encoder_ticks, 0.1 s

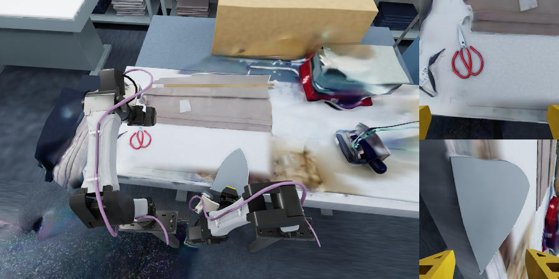R joints 99 107 48 -58 52 39, 98 -41 47, 83 -15 -54, 51 -20 84, 52. L joints 9 74 84 -73 4 8, 286 285 271, 46 0 -89, 0 -100 0, 92. Camera -164 12 926, 50 3 -87, 5 -100 0
3178,3266,2591,1383,2644,2497,52,2152,2891,3004,1222,2093,2140,92

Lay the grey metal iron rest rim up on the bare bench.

3231,3429,2652,1245,2721,2657,51,2152,2891,3004,1222,2093,2140,93
